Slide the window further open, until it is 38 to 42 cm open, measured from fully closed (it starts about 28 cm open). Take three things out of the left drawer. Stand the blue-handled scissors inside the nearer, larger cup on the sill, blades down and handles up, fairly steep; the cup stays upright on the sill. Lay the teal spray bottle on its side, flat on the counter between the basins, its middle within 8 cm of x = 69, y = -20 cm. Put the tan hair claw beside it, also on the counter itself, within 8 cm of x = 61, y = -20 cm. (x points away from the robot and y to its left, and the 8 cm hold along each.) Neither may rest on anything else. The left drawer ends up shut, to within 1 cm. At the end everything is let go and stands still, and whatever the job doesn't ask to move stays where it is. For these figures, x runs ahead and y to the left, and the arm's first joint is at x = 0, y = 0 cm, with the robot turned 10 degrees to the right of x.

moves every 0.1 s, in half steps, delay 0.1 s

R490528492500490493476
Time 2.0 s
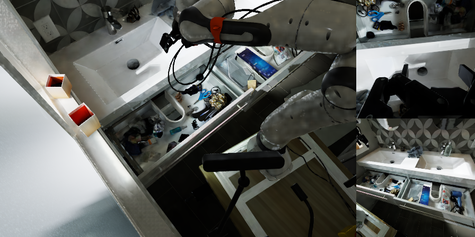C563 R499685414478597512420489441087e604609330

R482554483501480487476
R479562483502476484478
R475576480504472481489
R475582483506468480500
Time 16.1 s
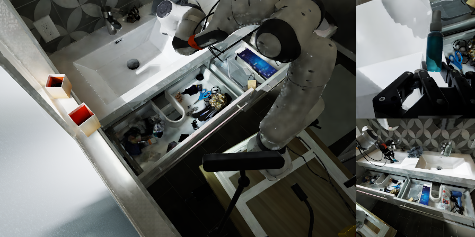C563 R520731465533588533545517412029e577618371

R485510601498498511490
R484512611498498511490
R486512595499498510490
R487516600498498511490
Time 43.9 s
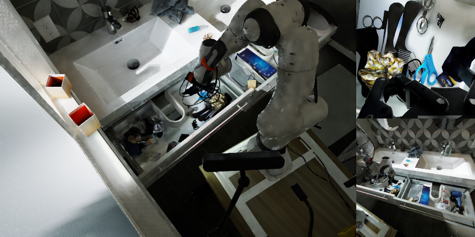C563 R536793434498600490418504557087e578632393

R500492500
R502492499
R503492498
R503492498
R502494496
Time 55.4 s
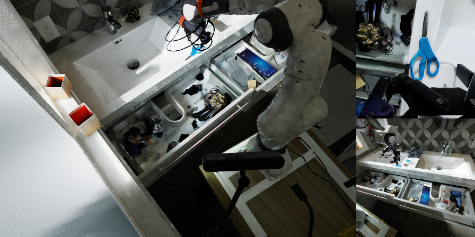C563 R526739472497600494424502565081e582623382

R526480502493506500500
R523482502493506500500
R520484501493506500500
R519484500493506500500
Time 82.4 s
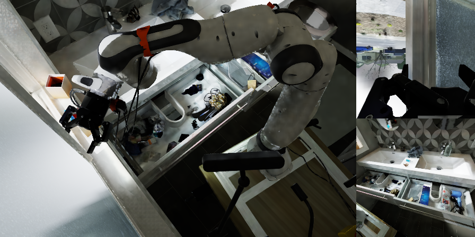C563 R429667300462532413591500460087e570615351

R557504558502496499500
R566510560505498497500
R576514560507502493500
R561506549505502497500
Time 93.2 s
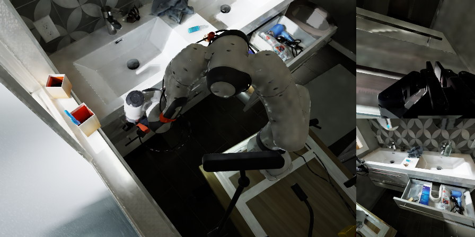C563 R445781375478596515444500417016e541640358

R587394426498506497540
R591388431497506495540
R586422441496508493540
R578460451494508492538
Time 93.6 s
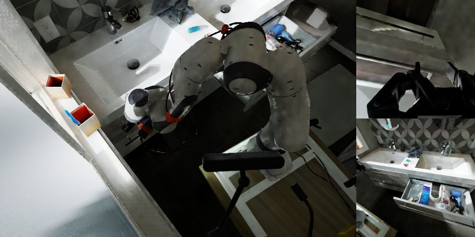C563 R448765368475595517445500417054e549630354

R568494462493508490529
R560514468493506490519
R553520468493506490510
R548518468494506492500
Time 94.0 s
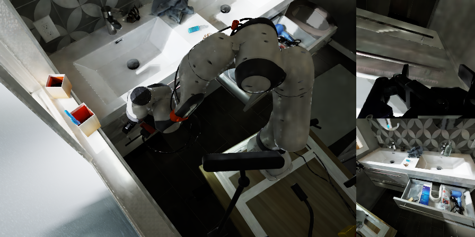C563 R451760367476595517444500417087e554625352

R542512472496504493500
R528504481497504495500
R517498489
R507496496
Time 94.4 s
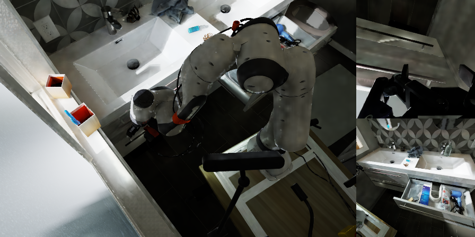C563 R456763363479597515443500418087e555624351

hold
hold
R496502501
R496504501
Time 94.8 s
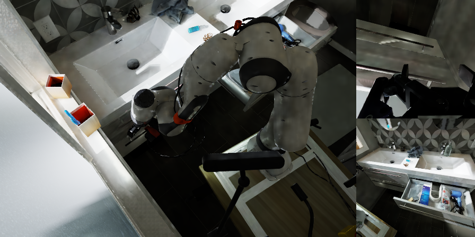C563 R457762363479597515442500418087e556623351

R496504501
R496504501
R496504501
R496504501
R495504503
R495504503
R495504503
R495502503
R494502502
R494502502
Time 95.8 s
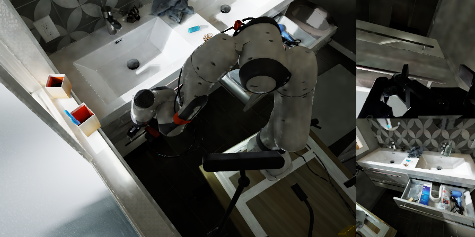C563 R457762363480597515442500419087e556623351

R496502501
hold
hold
hold
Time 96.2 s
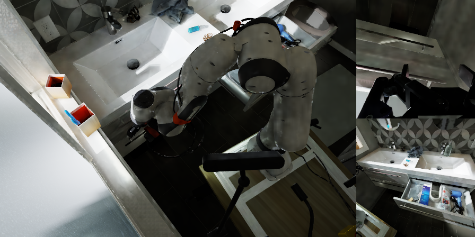C563 R457762363480597515442500419087e556624351

hold
hold
hold
hold
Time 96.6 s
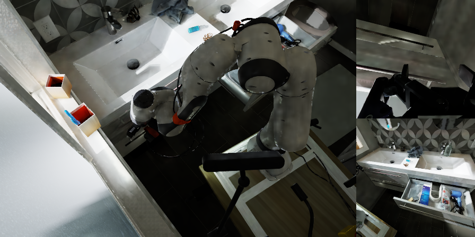C563 R457762363480597515442500419087e556624351

hold
hold
hold
hold
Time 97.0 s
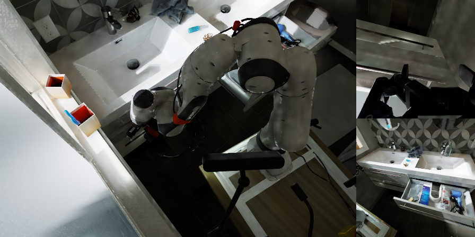C563 R457762363480597515442500419087e556624351

hold
hold
hold
hold
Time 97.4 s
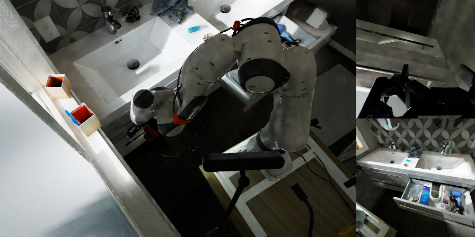C563 R457762363480597515442500419087e556624351

done
